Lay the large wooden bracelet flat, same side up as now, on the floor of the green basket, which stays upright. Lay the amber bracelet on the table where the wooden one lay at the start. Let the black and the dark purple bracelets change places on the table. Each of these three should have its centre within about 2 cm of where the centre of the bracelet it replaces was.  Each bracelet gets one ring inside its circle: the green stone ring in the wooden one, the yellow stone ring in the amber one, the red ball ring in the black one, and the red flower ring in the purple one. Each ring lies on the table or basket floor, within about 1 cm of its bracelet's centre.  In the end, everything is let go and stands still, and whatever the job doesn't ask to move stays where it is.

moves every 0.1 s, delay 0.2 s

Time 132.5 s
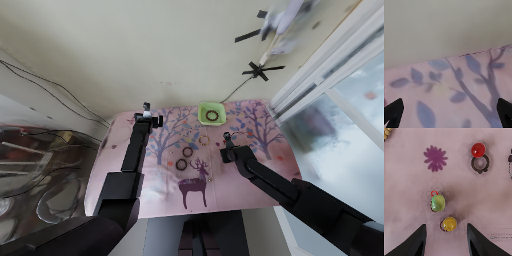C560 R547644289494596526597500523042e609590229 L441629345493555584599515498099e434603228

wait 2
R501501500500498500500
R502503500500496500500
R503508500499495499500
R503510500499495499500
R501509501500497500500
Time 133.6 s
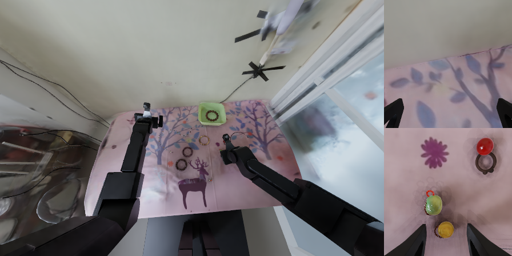C560 R548648288493596526596499529042e610588230 L441629345493555584599515498099e434603228

hold
R499499502
R499499502
hold
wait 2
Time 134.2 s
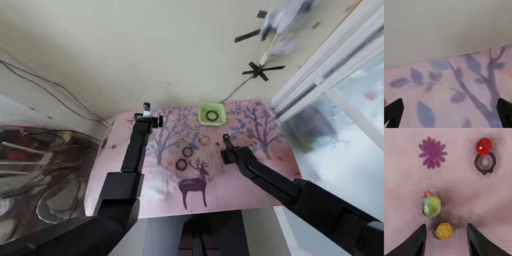C560 R548648289493596526596499529042e610588230 L441629345493555584599515498099e434603228

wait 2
R499499500500500500460
R500499499500500500460
R500499499500500500473
R500499500500500500482
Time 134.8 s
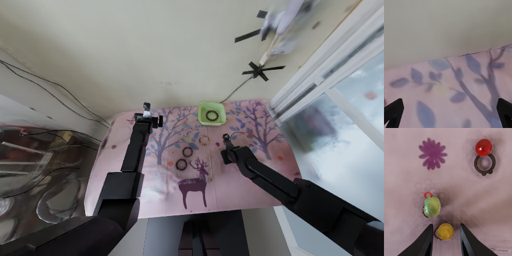C560 R548648289493596526596499529023e610588230 L441629345493555584599515498099e434603228

R499499500500500500482
R500499500500500500482
R500493500 L504499494498502500500
R500488500 L508500488496504500500
R497478502 L516498473493508501500
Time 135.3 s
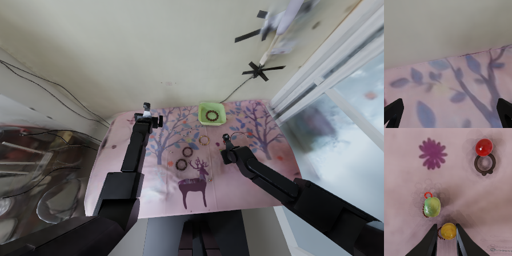C560 R548648289493596526596499529019e610588230 L441629345493555584599515498099e434603228

R496469505501498500490 L525499459488512501500
R484470517502495501490 L532498446485516502460
R474476526503493501490 L534493442484518503460
R461486536503490501490 L539491436483519503460
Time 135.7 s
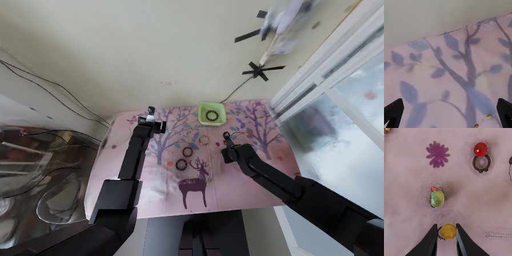C560 R547642289493597523595500530019e610588233 L450632333503568573598514484092e432603221

R452494539501488501490 L542492433482520503470
R456502539500489500490 L543493433483520504486
R460504537500490500490 L541493436483518505500
R472511527499493499490e477495535 L537495443485516504500
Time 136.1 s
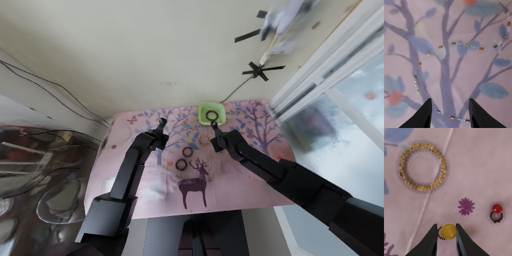C560 R532636303488596525589500545019e602589247 L465632307515586548589509456036e429601211

R481515519499496499490e483495527 L534497452488514503500
R494518508499498498490 L525508464491509502500
R500520501 L521516474493506500500
R499515497 L509526485496504501500e494497498
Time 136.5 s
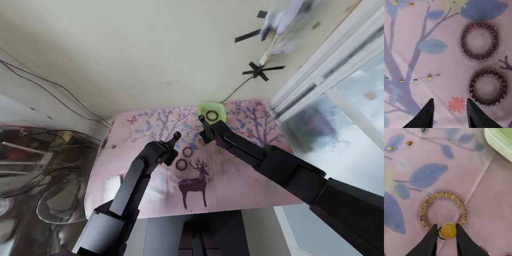C560 R521639313486596524585499553019e593589260 L477632286516596525578504438034e429601207

R499512496 L503533492498502501500e491497501
R497507496 L497531493497501503500
R497504496 L494525494497500503500
R497502496 L497513495
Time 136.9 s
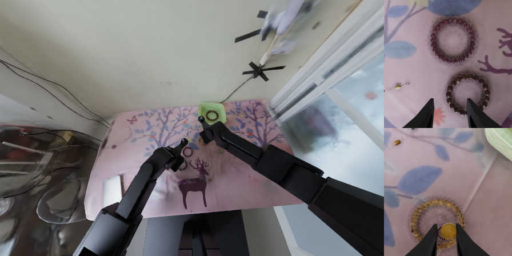C560 R522643314487596524585498553019e593589260 L483639282519596522575500434034e430601206

R497502496 L497506495
R497502496 L498503496
R498502496 L498503496
R499502496 L498503496
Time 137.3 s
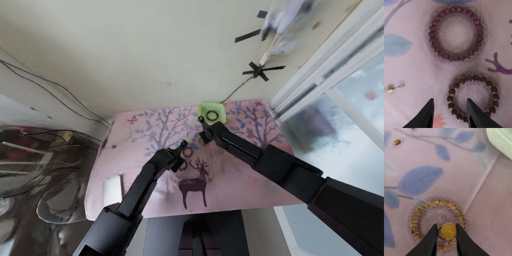C560 R521644314487596524585499553019e592589260 L482644282517596521576500435034e430601206

R500502496 L497502497
R500502497 L497501498
hold
hold
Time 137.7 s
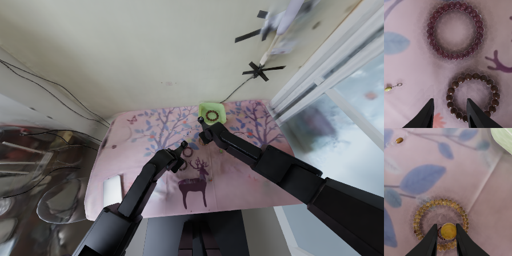C560 R521644314486596523585499553019e592589260 L482645281517597520575501434034e429601206

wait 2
R499501499 L501502500
R498503497 L502503500
R497506496 L503506501
R497508496 L504507502500501499500
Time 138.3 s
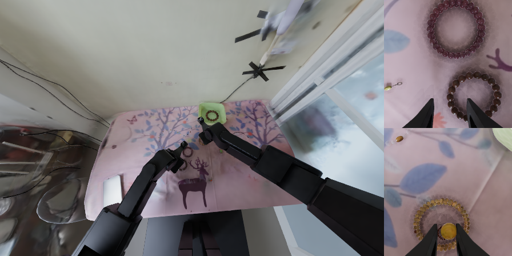C560 R521645313486596523585499553019e592589260 L482645281516597520575501434034e429601206

R499507498 L504506501
R501505499 L503503502
R502502501 L502500503
L502498504
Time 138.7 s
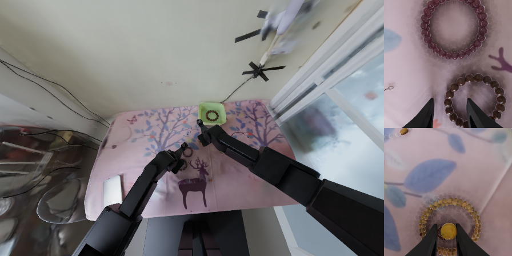C560 R519647312486596522585500553019e591590259 L482648280516597519575500434034e429601206

L502498503
L502498503
L502498503
L502498504
L502498503
L502498504
R500499500500500500514 L502498504501500500466
R500499500500500500514 L502498504501500500466
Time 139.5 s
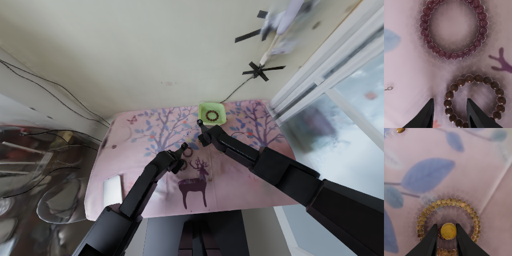C560 R520648312486596522585500553019e591590259 L482649280516597519575500434034e429601206

R500499500500500500513 L501499504500500500479
L501499502500500499492
L501499503500499499492
L500499502500499500492
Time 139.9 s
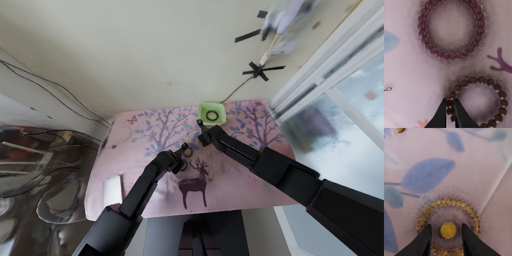C560 R520648312486596522585500553031e591590259 L483649280516597519574501433008e429601206

L500499502
L500494502
L500488502
R502493501 L499477503
R503488501 L499468506502498498492
R501478502501499500500 L486468518504490498492
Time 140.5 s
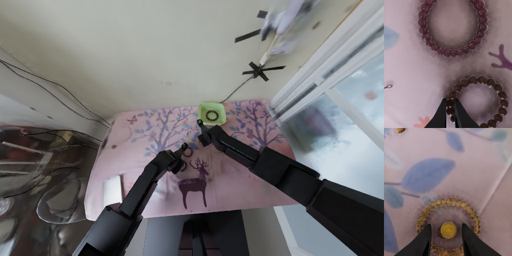C560 R520648312486597522585500553031e591590259 L482648279515597517574500433008e429601206

R499469502 L474473526504484499492
R486470497503492501500 L460481535503477499493
R473474492503486501500 L454486541504472499492e498501513
R462482486503482501500 L449492542503470500492e499501517
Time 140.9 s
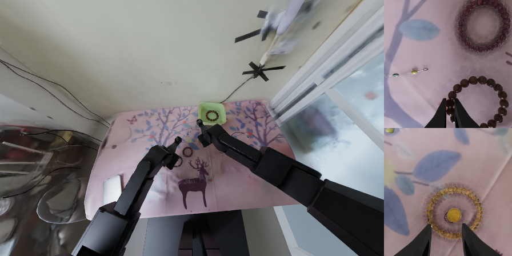C560 R519643308486597519584501555031e591590259 L474640285512597519584500446008e429601207

R454488482503480502500e481495521 L449496539501472500492
R457495483502483501500e480495521 L456497532500476499493
R466499489502485501500 L466497527501481499493
R482507497501492501500 L485497514501489499493
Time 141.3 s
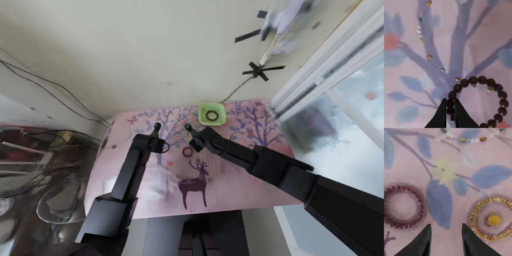C560 R508640302483597517571500571031e588590263 L456638299503597525598502480008e429602212

R496513502 L495498506500495499493
R503513505 L500497502e494498503
R502511503 L500496503e492497503
R500505503 L501495503
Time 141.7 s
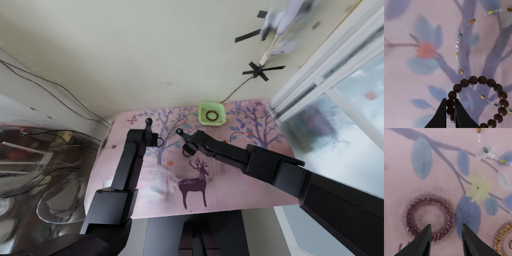C560 R498642298479596517560500580031e582590266 L447638305500597525600501499008e430602216

R500502502 L500495502
L501496501
Re500496506 L501496501
Re500496506 L501496501
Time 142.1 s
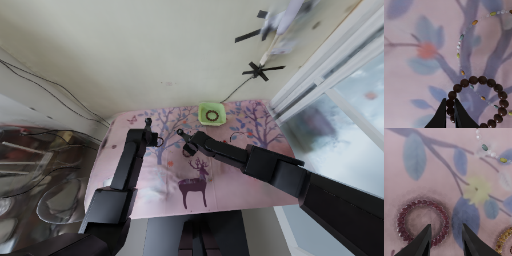C560 R499644299479596517561499579031e582590266 L447638305500597524600500500008e429602217

R501499502 L500496501
R502496507 L501496501
R502497506 L500497501
R501498504 L501498501
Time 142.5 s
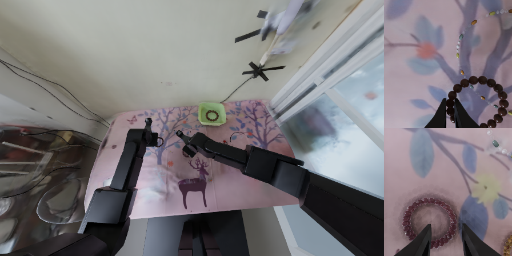C560 R498645297479597516560500580031e582590266 L447638305500597525600500499008e429602217

hold
hold
hold
hold
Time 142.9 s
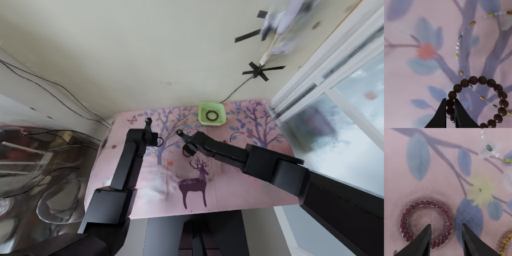C560 R498644299479596516560500580031e582589267 L447638306500597525600500499008e429602217

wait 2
R501501500
R502503500
R502507500
R503510500
R503510499
R502508497
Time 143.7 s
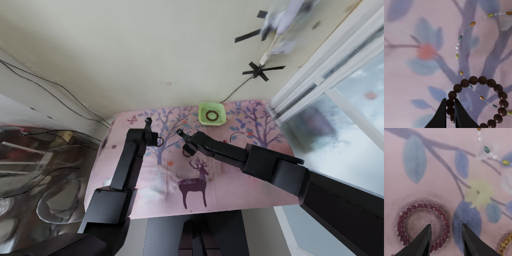C560 R498645299478596517561500580031e582589267 L447638306500597525600500499008e429602217

R501505496
R500503495
R499502495
R499502495
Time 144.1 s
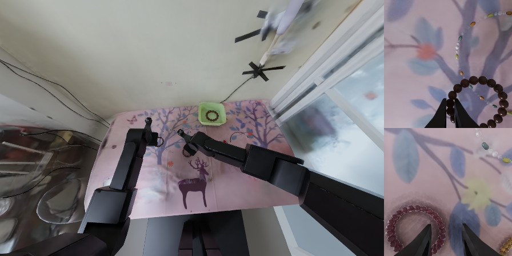C560 R499648300479596517561499579031e582589267 L447638306500597525600500499008e429602217

R499501497
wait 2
R500500499500501500469
R500500499500501500469
R500500498500500500483
R500500498500500500494
R500500498500500500494
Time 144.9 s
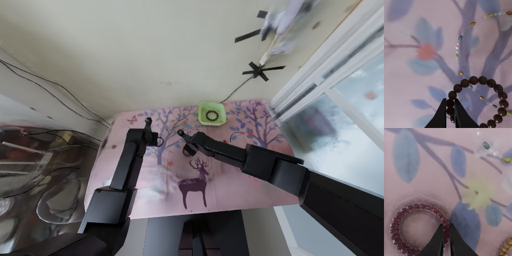C560 R499648300479596517561499579007e582589267 L447638306500597525600500499008e429602217

R500500498499500500494
R500495498
R500490499
R498482497
R495473498501498501494
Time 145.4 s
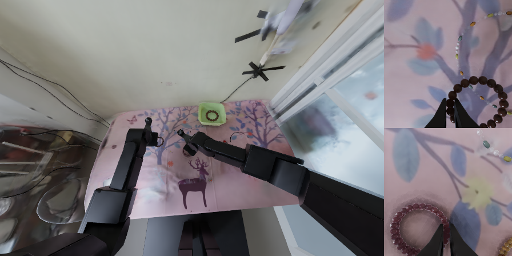C560 R499648300480597516561499579007e582589267 L447638306500597525600500499008e429602217

R488474487502493502494
R483477480502489502494
R479487471502487501494
R476494469502486501494
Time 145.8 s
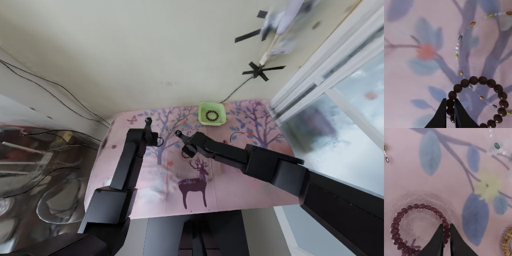C560 R497642294479597514557500582007e582589267 L447638306500597525600500499008e429602217

R479504473500489501494e488500505
R484509482501492502494e490500504
R494513496501496500494
R499516504
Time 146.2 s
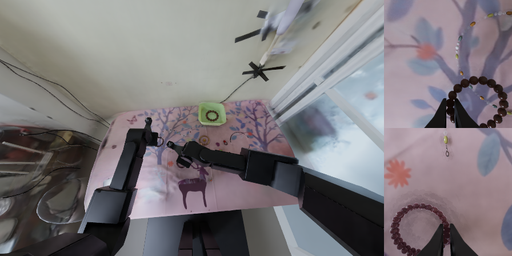C560 R490642283477597512543500590007e579590267 L447638306500597525600500499008e429602217

R500512504
R500507501
R498502501
R498500502
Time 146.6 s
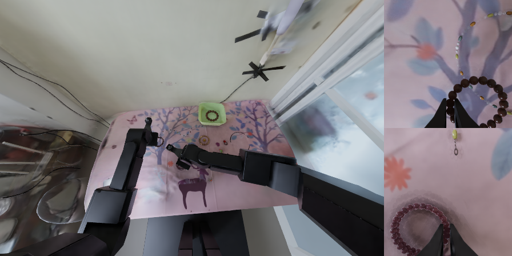C560 R490647283477597512542499591006e578590267 L447638306500597525600500499008e429602217

R498499501
R499499501
R499499501
R499499502
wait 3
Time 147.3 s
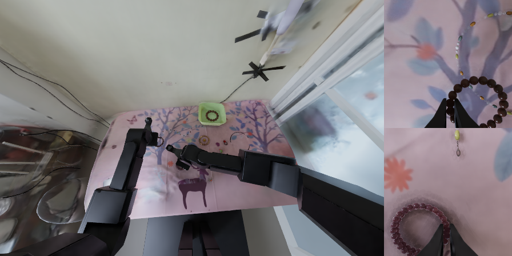C560 R489648283476596512542499591006e577591267 L447638306500597525600500499008e429602217

hold
R501500501500500500514
R500500500500500500514
R501500500500500500512
R499498501
R499498501
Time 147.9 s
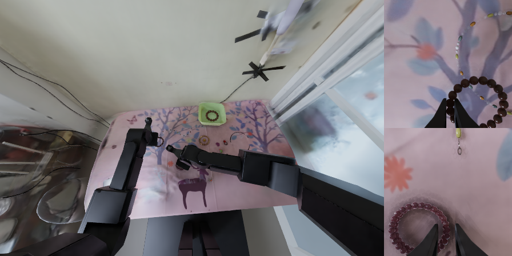C560 R489648282477597511542499591018e577591267 L447638306500597525600500499008e429602217

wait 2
R501493501
R503487501
R504477500
R505470500
R516472493502501501500 L508499498500504500493e492497502
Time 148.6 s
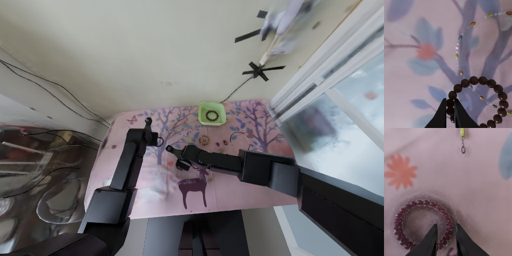C560 R489647281478597510541500591019e578590267 L447638306500597525600500499008e428602217

R526476486 L517499497500508500493e491496503
R543487472501501500526 L533499494501516501493
R550495460499502499526e548492476 L546499492501522500493
R553498454498502499514e550490471 L559499488500527500493
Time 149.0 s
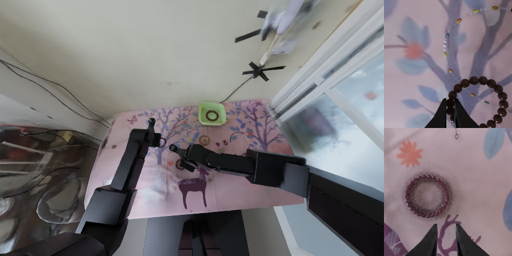C560 R497638278478597512543498590024e586588266 L453638305502597525600500491008e427601218

R551496456499501499500 L564499488500528500493
R542499462 L561500490500526500493
R533504468 L558502491500524500493e507501523
R519509482 L540512493500516500493e503499518
